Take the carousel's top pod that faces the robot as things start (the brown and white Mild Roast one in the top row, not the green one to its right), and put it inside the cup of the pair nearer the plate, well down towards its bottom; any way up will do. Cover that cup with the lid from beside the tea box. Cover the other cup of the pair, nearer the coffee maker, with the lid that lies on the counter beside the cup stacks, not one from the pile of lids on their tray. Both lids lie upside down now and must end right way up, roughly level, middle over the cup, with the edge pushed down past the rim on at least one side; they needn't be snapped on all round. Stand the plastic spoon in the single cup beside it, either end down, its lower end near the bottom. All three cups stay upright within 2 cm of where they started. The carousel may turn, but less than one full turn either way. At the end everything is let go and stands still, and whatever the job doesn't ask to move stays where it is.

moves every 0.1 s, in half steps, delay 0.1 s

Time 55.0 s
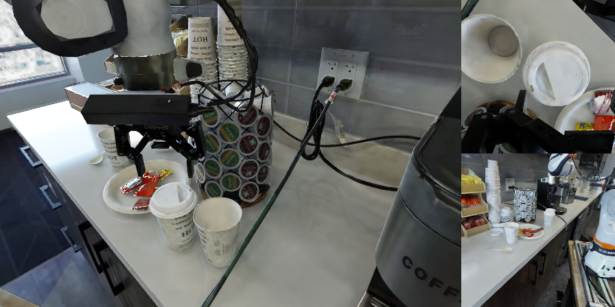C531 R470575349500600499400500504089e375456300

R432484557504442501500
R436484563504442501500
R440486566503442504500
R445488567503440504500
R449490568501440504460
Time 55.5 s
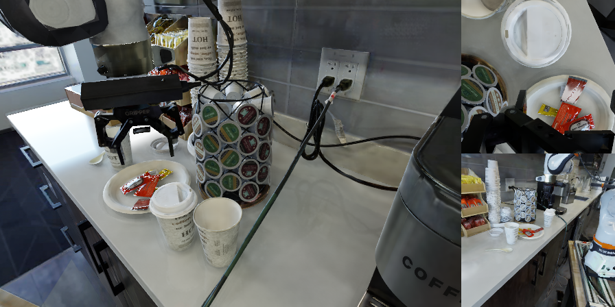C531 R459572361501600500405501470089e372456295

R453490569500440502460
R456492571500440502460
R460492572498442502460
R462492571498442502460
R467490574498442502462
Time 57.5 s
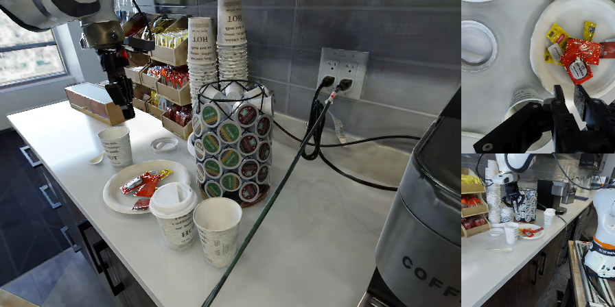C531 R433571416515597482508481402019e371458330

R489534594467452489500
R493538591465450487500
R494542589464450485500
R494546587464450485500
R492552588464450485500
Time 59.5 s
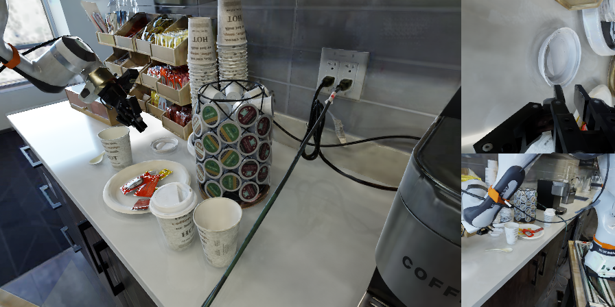C531 R428598450562571468561430463019e357487373

R493538526491484498500
R495532524494486499500e499524516
R494528520494488501500e501520514
R494524518496490503500
R495524515496492503500
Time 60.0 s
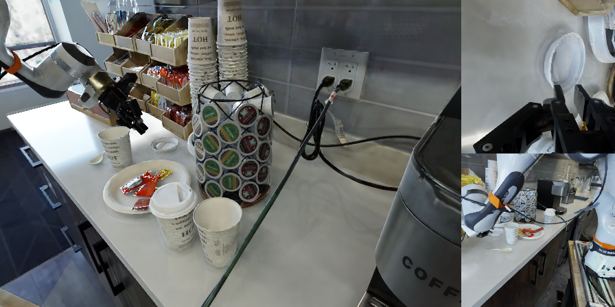C531 R427600451565569469562428469019e356489375

R497522515496494503500
R497522513498494502500
R498518511
R499512506
R500504502
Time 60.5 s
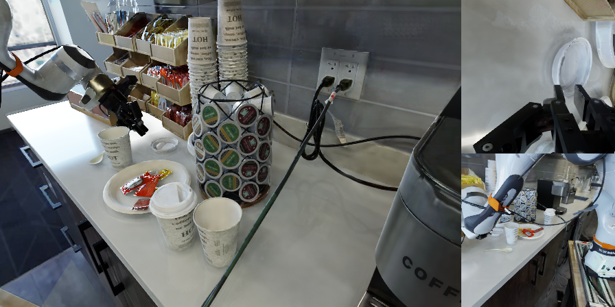C531 R427603453566569471563428471019e356491376

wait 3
R498498498
R497498496
R497498496
R497498496
R497498496
R497498496
R507508494
R515516493
R525526493
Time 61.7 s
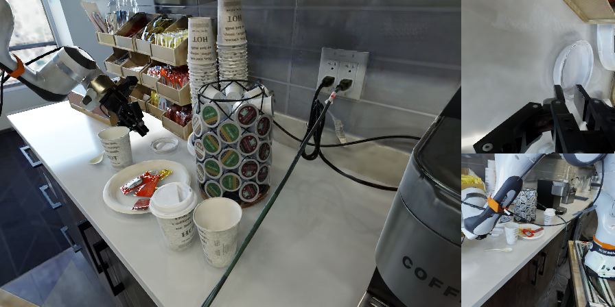C531 R427603454566569471563428471019e356492376

R529534490
R523532491
R513524493
R511522494
R514520491
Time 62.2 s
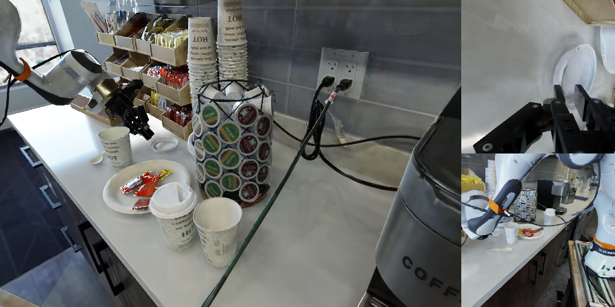C531 R431606453565570471563429470019e358493377

R518522490
R524524487
R520524488
R516522490
R511522492e511510506
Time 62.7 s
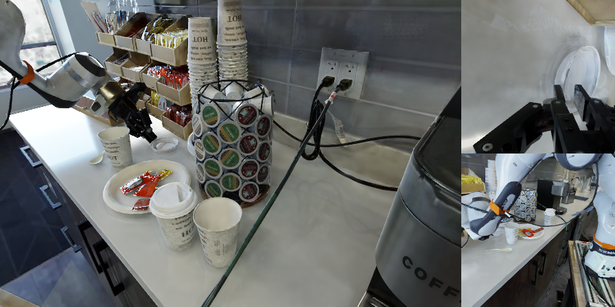C531 R434609452565570471564429470019e359494378

R509520494e511510506
R509520494
R509520496
R507516496
R506512499
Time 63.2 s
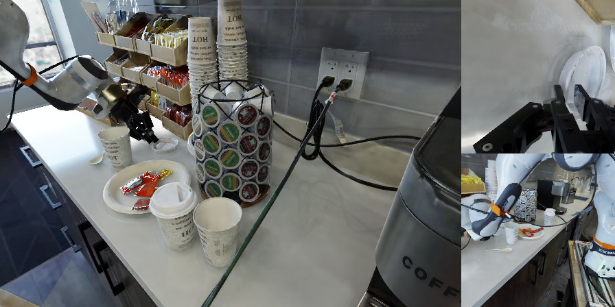C531 R435611451564571470565429471019e361494378

R506510499499500496482
R506510499499500496482
R506510499499500496484
R506508499499500496494
R504508499500500498495
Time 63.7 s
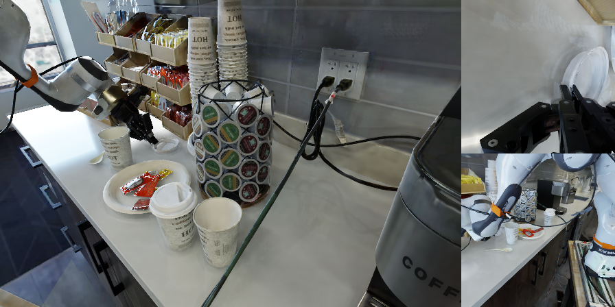C531 R435612451565570470564429472006e361495378

R502508500500502498495
R500508500
R500508500
R500506500
R500506500
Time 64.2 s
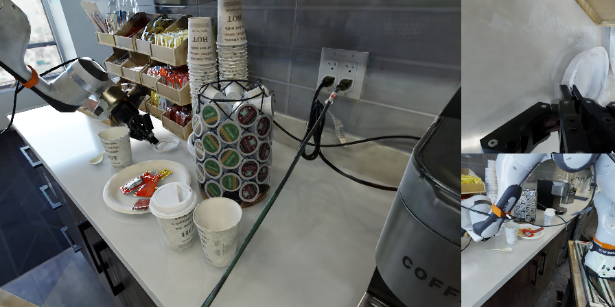C531 R435612451565570470563428472006e361495378

R494484501
R489462504
R485440505504504497495
R480420504509508494495
R479404496518516490495
R478396490527522484495
R476392485532528479495
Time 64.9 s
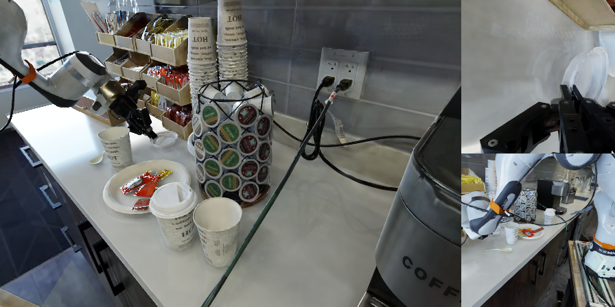C531 R434606454566570473560429463006e360493377

R476396474536530478495
R475400468536530478495e474430444
R474404465536530478495
R472404463536532478495
R471404461536532478495
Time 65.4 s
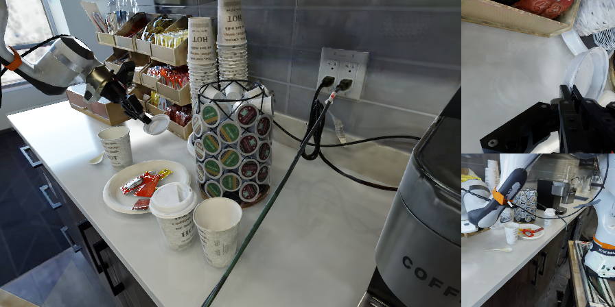C531 R431593456571567477541434437006e356486372

R467406462538532478495
R465408462538530478495
R464412463538530478495
R464414463539530480495
R461416461539532480495
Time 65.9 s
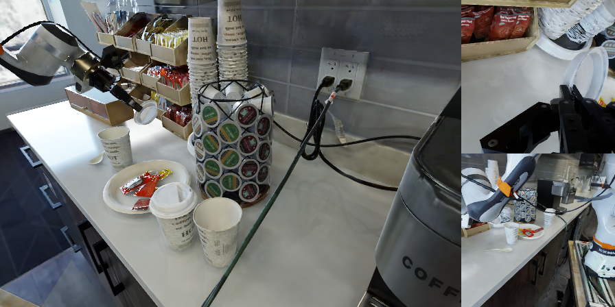C531 R426581455576562480518449416006e352481367

R459416462539532480495
R457420462539532480495
R453422463538532478495
R451428461538530478495
R449432462538530478495e487466456
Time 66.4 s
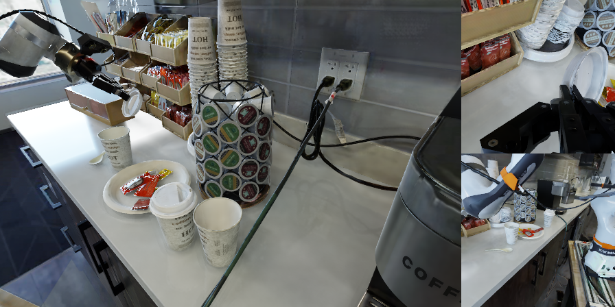C531 R418571454580556479495472404005e347477363

R445438462541530479495
R443442463541530479495
R439448464543526481495
R435452465545524480495
R435460465545520482495
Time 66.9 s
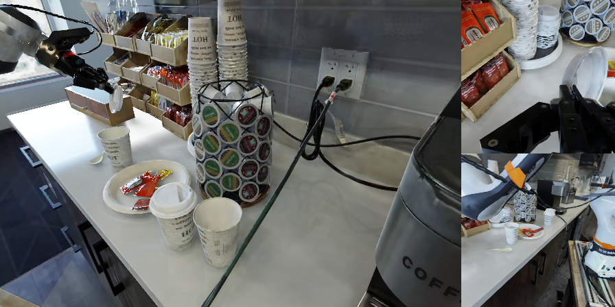C531 R408564452584550479475501403005e343476360

R435466463547518482495
R438472460547516482495
R440478459547516482495
R442486459547516482495
R444490459547516482495
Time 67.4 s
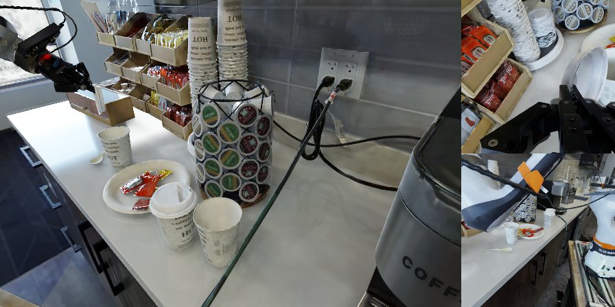C531 R395563451588545485468534412005e338474356

R447496462547516482495
R449500464549518480495
R454506467549518480495
R457510472548518478495
R460516476548516476495
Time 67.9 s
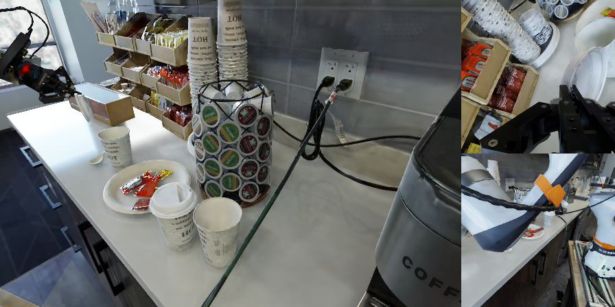C531 R384568448591540490464563431005e333476354

R463518477548516476495
R464522477548518476495
R465522479548518476495
R467524480548518476495e455542511
R466526485548520478495e454548514
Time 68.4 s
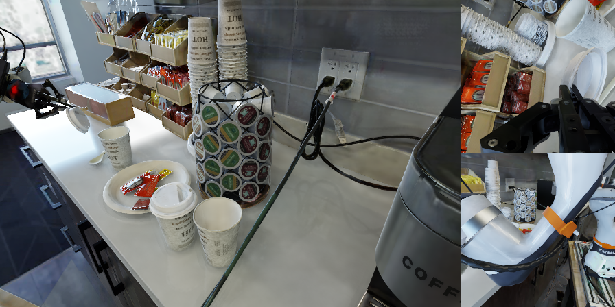C531 R376577446595531493469585457005e325482356

R475510489533516483495
R478508490532516485495
R478504490530516486495
R478504490530516488495
R480496490520512490495
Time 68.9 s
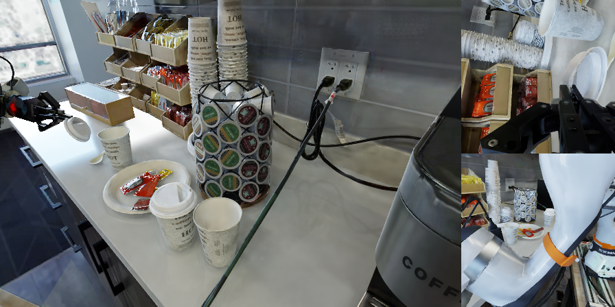C531 R373584445597524493475595481005e319489359

R481494490518512490495
R483490489516512490495
R483490489517512492495
R483490489517512492495
R483490489517510492495
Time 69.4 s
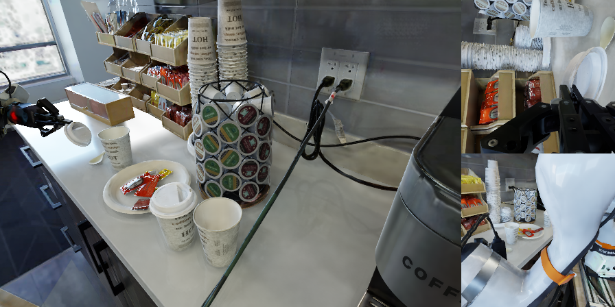C531 R371589445598520492479598494005e315495361

R483490489514510491495
R483486489511510492495
R485480489507508494495
R488474490505508497495
R490470490504506497495
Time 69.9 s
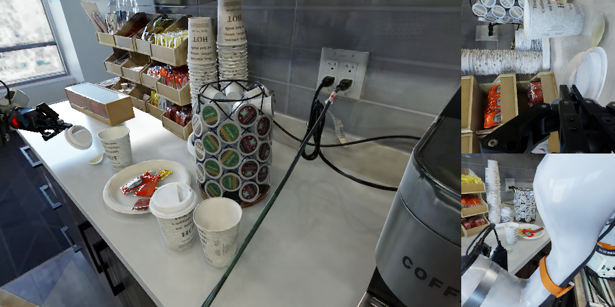C531 R370592445598518491482598501005e313499362

R489468488502506498495
R489468488502506498495
R492472489
R494480493
R499488494
